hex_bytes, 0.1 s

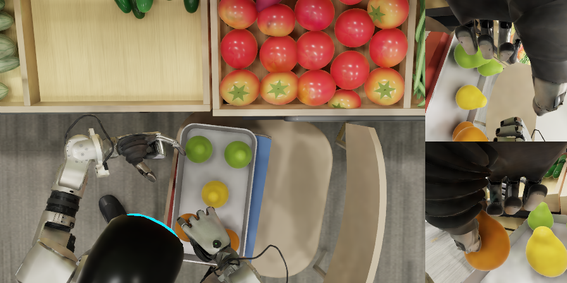R -161 1145 -257, -46 88 -14, 49 11 -87, 37, tips -8 -86 141, -9 -135 139, 5 -90 99, 16 -92 90, 31 -98 80. L -205 1111 -122, 69 -8 -72, 64 53 56, 68, tips -24 65 139, -23 152 133, -3 95 93, 11 99 86, 25 101 78. Camera 1457, -10 99 -6, 100 10 0

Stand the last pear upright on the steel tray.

7F681B8167E581080993B8008008008008008008008008008008008008008008007FC7FA7FA800800800186800800800800800800800800800800800800800800800
